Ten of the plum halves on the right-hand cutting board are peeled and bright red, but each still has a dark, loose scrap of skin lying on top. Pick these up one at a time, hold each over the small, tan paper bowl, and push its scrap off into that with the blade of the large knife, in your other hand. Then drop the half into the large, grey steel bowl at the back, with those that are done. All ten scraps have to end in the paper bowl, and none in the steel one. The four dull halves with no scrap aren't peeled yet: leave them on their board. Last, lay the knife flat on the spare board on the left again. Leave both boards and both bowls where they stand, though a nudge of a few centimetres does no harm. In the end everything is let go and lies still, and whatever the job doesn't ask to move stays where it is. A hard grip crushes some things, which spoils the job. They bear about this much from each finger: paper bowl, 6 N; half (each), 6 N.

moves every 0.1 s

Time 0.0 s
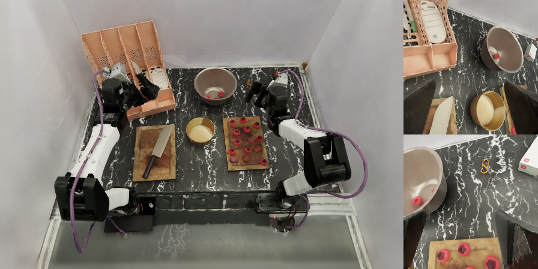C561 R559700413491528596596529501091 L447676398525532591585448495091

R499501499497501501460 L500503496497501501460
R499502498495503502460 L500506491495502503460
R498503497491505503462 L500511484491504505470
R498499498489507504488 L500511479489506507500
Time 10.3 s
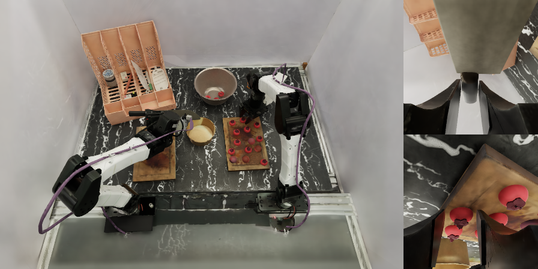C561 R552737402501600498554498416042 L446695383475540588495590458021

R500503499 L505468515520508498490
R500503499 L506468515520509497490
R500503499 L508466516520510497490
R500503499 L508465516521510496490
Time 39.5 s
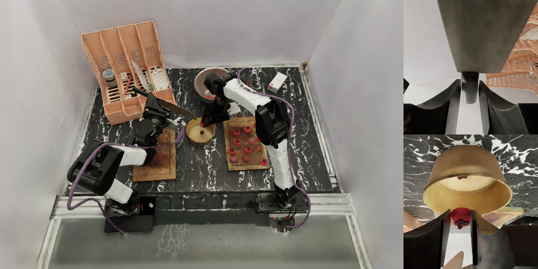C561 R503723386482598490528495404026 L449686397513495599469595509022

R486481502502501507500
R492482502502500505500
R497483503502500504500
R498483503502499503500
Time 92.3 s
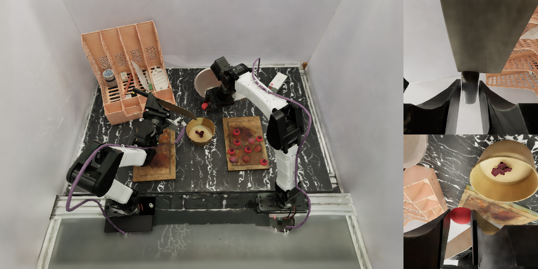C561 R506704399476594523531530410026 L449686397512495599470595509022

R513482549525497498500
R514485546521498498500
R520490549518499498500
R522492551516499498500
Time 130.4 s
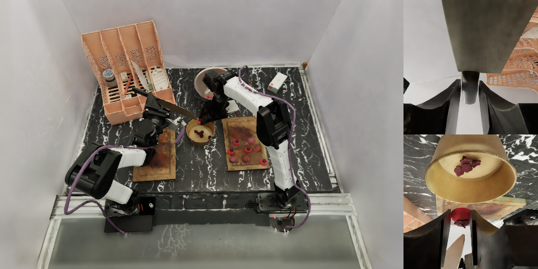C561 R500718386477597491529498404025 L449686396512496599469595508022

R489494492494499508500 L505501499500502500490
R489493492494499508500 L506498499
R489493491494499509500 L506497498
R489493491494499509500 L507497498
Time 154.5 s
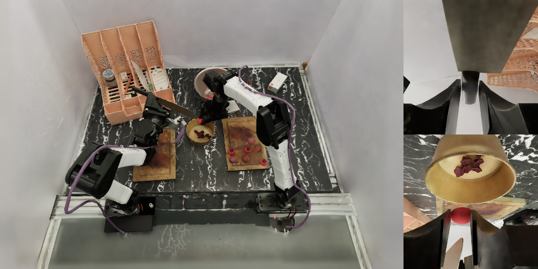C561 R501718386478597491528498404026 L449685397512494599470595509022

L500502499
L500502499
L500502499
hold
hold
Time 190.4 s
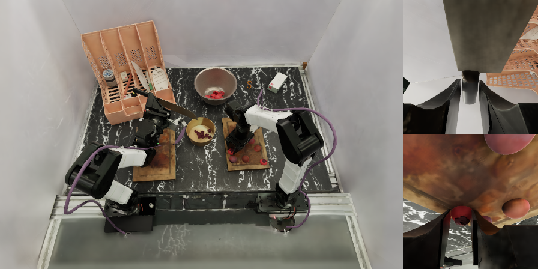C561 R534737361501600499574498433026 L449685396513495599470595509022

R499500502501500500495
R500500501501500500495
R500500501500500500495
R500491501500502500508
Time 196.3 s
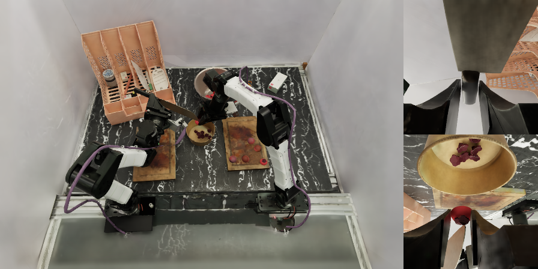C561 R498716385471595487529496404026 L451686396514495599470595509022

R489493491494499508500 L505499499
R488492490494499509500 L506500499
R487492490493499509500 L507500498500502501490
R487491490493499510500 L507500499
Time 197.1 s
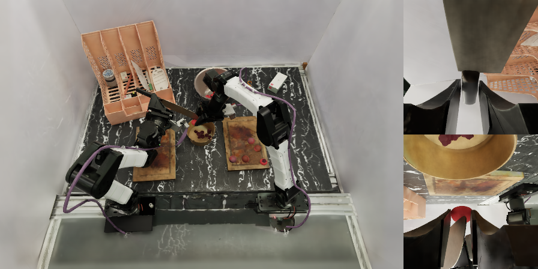C561 R494713382462590480530492405026 L453685395516494599472595510022

R508508506504500494500 L496502501
R509509507505500493500 L495502502499498502490
R512511509506501491500 L495502502
R513511510506501491500 L493502502499497502490
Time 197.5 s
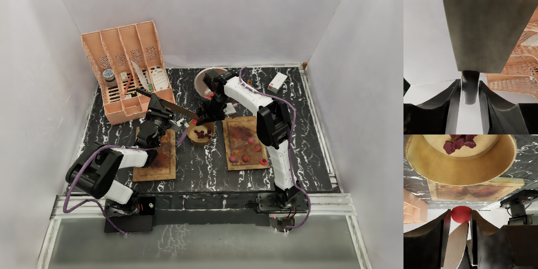C561 R496715383466593484529494405026 L453685395516494599472595510022

R512511510506501491500 L492502502499497502490
R512510509506501492500 L491502502499497502490
R511509509506501492500 L491501502499497502490
R511508508505501492500 L491501502499497502490
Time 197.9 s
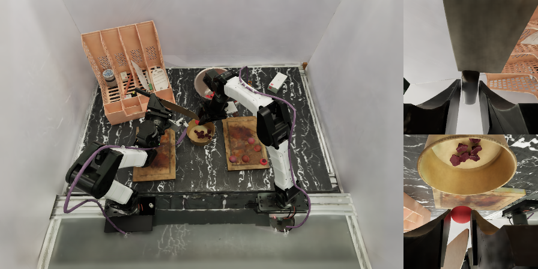C561 R498716385472595488529496404026 L452685396515494599471595510022

R511508508505501493500 L491501501499498502490
R510508508505500493500 L491501501499498502490
R507506505503500495500 L493501501
R505504503502500497500 L495501500
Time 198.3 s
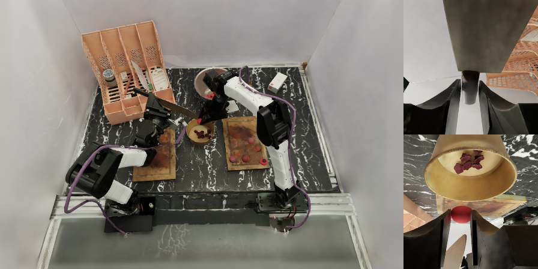C561 R500717386476597491528498404026 L450685396513494599471595510022

R503503502 L496501500
R503503502 L496501500
R502503502 L496501500
R502503502 L496500500
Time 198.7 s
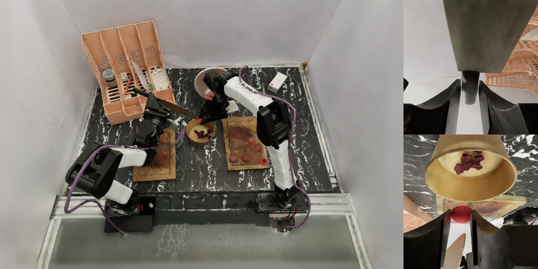C561 R500717386477597491528498404026 L449686396513495599471595509022

R503503502 L498500499
R502503502
R502503501
R501502501
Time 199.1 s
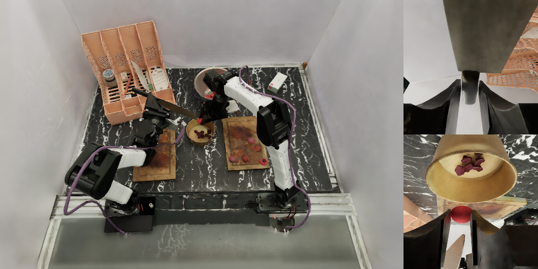C561 R501718387478597492528498404026 L449685396512495599470595508022

R501502501
hold
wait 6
R510497505502500500500
R520494511504500500500
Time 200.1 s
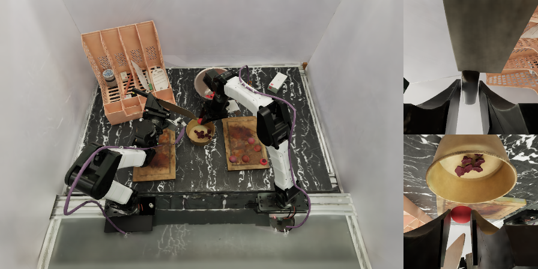C561 R501718387478597492529499404026 L449686396512495599469595508022

R523485519511499500500
R524476528517499500500
R516470531522498500500
R507469531525498500500
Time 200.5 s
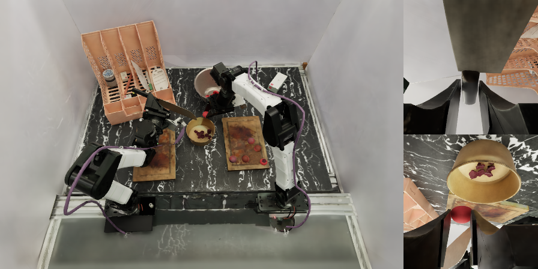C561 R507711393477597506530513405026 L449686396512495599469595508022

R503472532525498500500
R501475534525498499500
R502477540525498499500
R503478546526498499500
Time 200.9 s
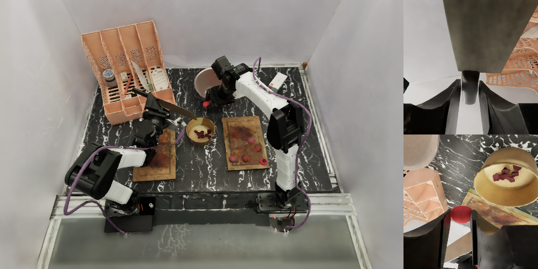C561 R507704402477594526533533411026 L449686396512495599469595508022

R503482539521499500500
R507483544518500500500
R511485549516500501500
R512486552516500501500
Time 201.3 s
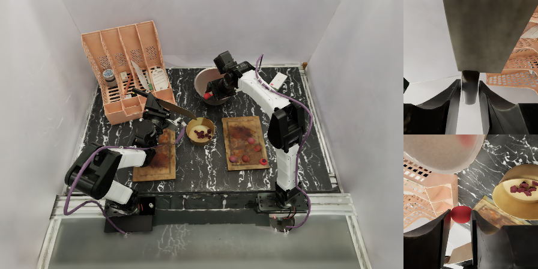C561 R508699411476589540534546418026 L449686396512495599469595508022

R512499557514500500500
R510515554510500499500
R507522550508499499500
R505517538506500499500
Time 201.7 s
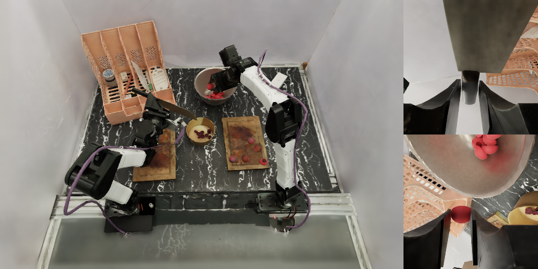C561 R512702424476585546534552422026 L449686396512495599469595508022

R502514531506499500500
R499511526506499501500
R498513526506499502500
R499516525505500501500
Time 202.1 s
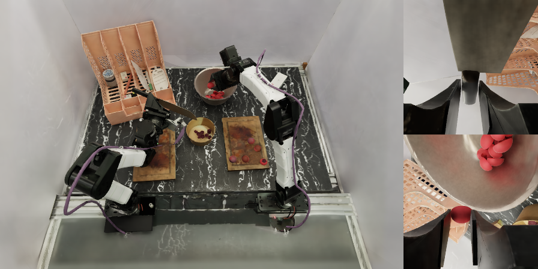C561 R512705428476584549535554424026 L449686396512495599469595508022

R500517523504500501500
R500515520503500501500
R499513519503500502500
R500512518503500502500
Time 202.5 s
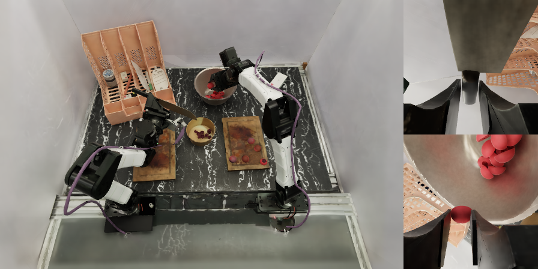C561 R512709431476584549535555424026 L449686396512495599469595508022

R500511518503500502500
R499510516503500502500
R499508513502500502516
R499506511502501501516
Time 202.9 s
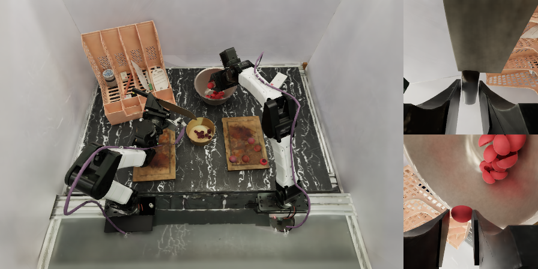C561 R512710432476583550535555425035 L449686396512495599469595508022

R499506510502501501513
R499506510
R500506510
R500506510
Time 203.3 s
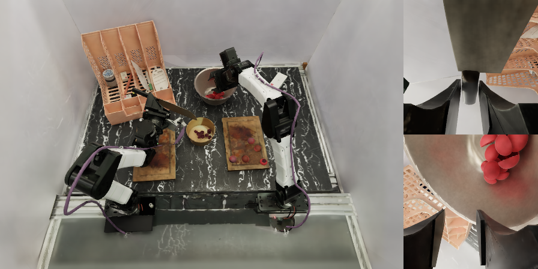C561 R512710433476583551535556425041 L449686396512495599469595508022

R500506508
R501505507
R501501505
R501497503
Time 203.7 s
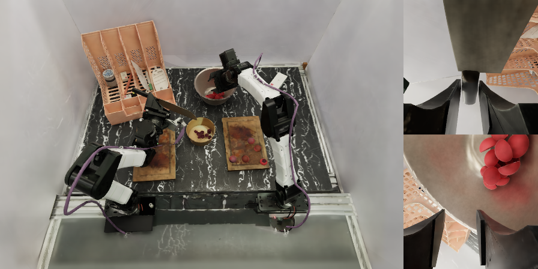C561 R512712435476583551535556425041 L449686396512495599469595508022

R500495502
R500496501
R500497500
R500498499
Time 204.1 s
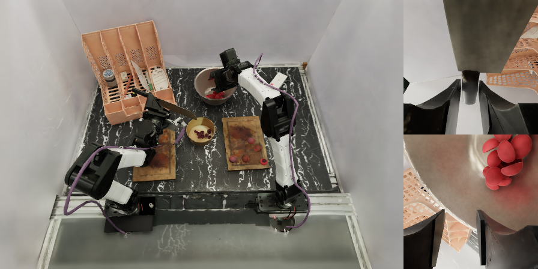C561 R512712435476582552534557425041 L449686396512495599469595508022

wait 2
R508490492498500500500
R516482485497499499500
R525477474496499498500
R530471464495498498500
R531469456494497497500
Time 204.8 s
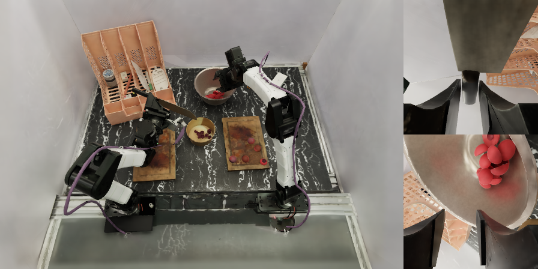C561 R519707432478583551533555424041 L449686396512495599469595508022

R529476452493496497500
R528487449491495496500
R527498447490495496500
R527501446489495496500
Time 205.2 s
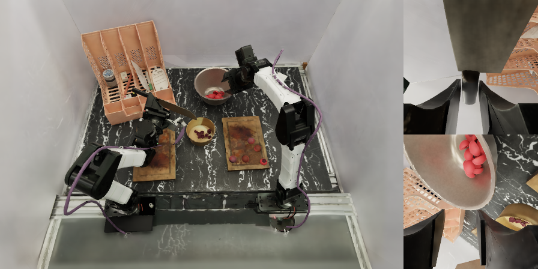C561 R527701421480586547536551422041 L449686396512495599469595508022

R527501446490495496500
R525500448491495497500
R525502447491495497500
R525504446491495497500
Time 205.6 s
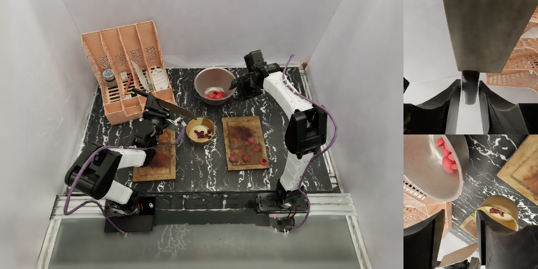C561 R535700409482589543538546420041 L449686396512495599469595508022

R524506446490495496500
R524508445490495496500
R524509445490495496500
R525511443489495497500
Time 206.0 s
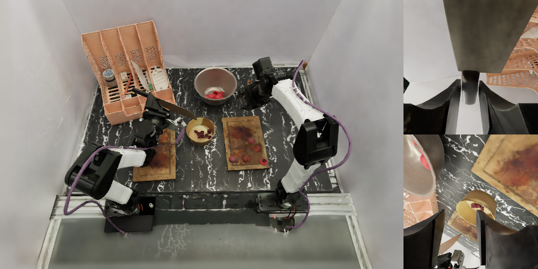C561 R543700397485591538541541418041 L449686396512495599469595508022

R525512443489495497500
R524513443489495497500
R523515442488495496500
R515513454490495497500
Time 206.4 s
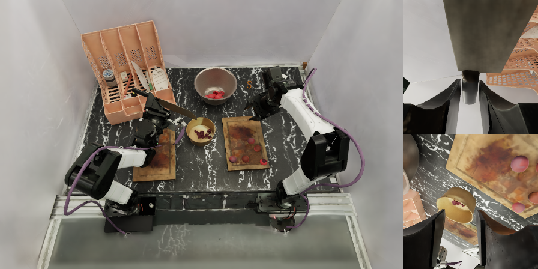C561 R550701385487594533543535417041 L449686396512495599469595508022

R516514454489496497500
R517516452489496497500
R522520444487496497500
R516516453489496498500
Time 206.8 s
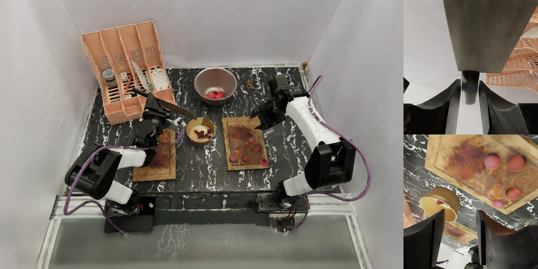C561 R556704375490595528545530416041 L449686396512495599470595508022

R516516454488495497500
R516520453488495497500
R520526446485495496500
R521529443484495496500
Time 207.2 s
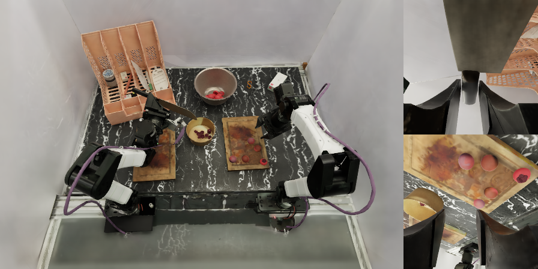C561 R561708366492597522547524415041 L449686396512495599470595508022

R520530445484494495500
R518532448484494495500
R514527457486495496500
R511526465488495496500
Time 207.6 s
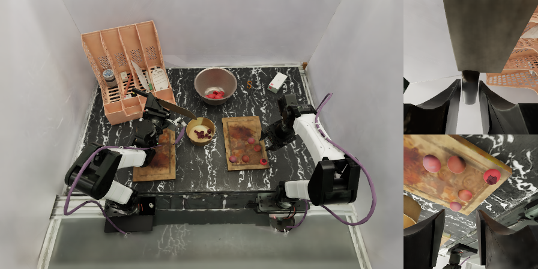C561 R565715356494599514550515414041 L449686396512495599470595508022

R509526472489496495500
R509528474489496495500
R508526479490496495500
R507524482491496496500
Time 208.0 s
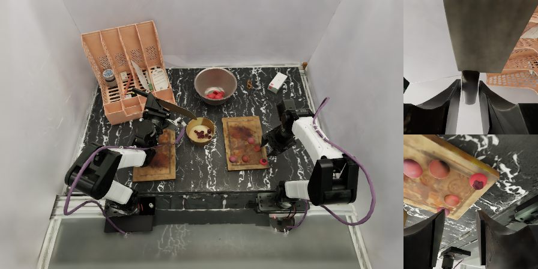C561 R567720353497600508552509415041 L449686396512495599470595508022

R506522483491497496500
R506520483492497496500
R506518483492497496500
R505518482492497496500
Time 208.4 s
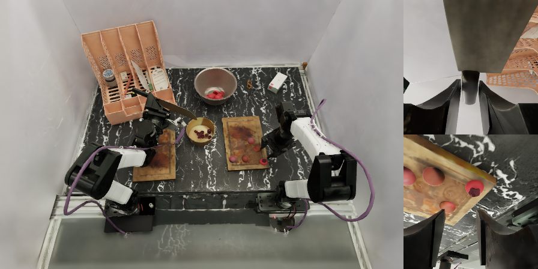C561 R568723352499600506553506415041 L449686396512495599470595508022

R505516482492497497500
R503513482492498498500
R501510482492499499500
R501509482492499499500
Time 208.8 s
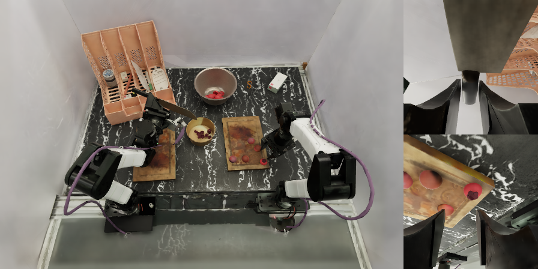C561 R568725352500600505553505415041 L449686396512495599470595508022

R501509482492499499500
R501508482492499499500
R501509482492499499500
R501509482492499499500
R501508484493499499500
R501504488495499499500
R501501492497499500500
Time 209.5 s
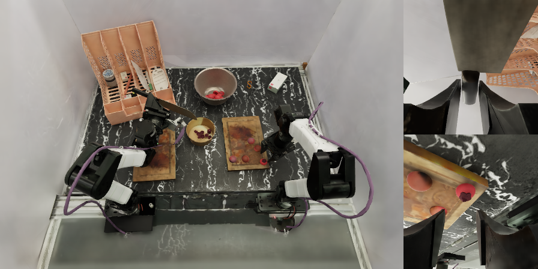C561 R569727349500600501553501415041 L449686396512495599470595508022

R501500495
R501500496
R500500498
hold
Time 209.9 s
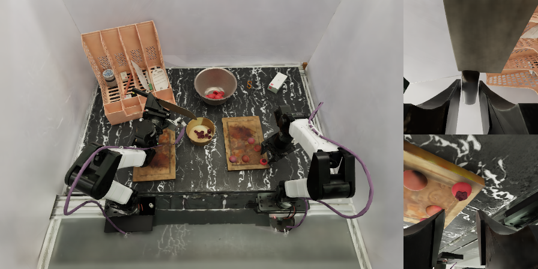C561 R569727348500600499554499416041 L449686396512495599470595508022

hold
hold
R501508505
R503517510502500500500
R503523509
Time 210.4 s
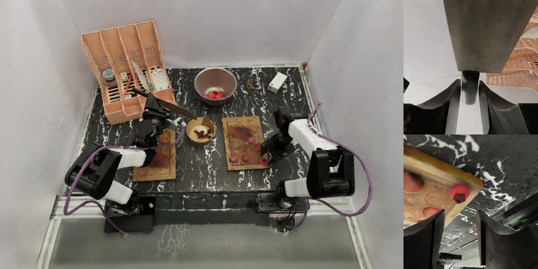C561 R569730347500600497555497416041 L449686396512495599470595508022

R502524510503501500500
R501518511505501500500
R501514512505501500500
R501511511504501500500
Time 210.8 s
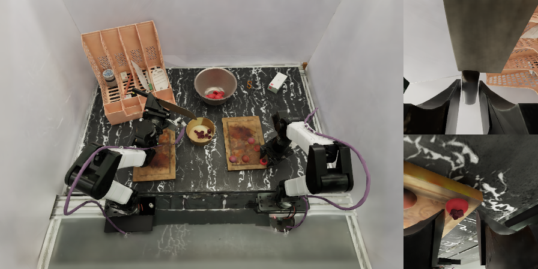C561 R569735347500600497555497416041 L449686396512495599470595508022

R501510509503501500500
R501507508503501500500
R501504508503501500500
R501502508503501500495
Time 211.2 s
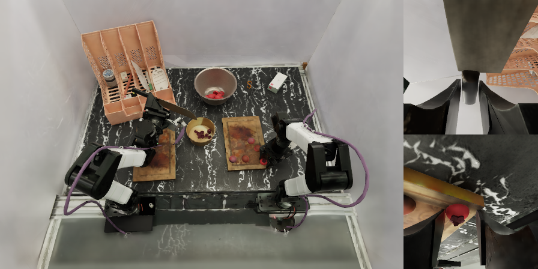C561 R569737347500600497555497416041 L449686396512495599470595508022

R501501508503501500495
R501501507503501500495
R501501507503501500495
R501501506502501500495
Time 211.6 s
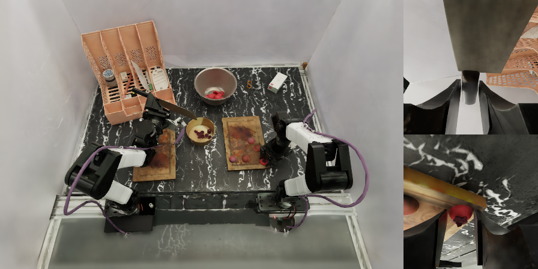C561 R569737348500600498555499416034 L449686396512495599470595508022

R501501504501501500495
R501501502500501500495
R501500501500501500495
R501500501500501500495
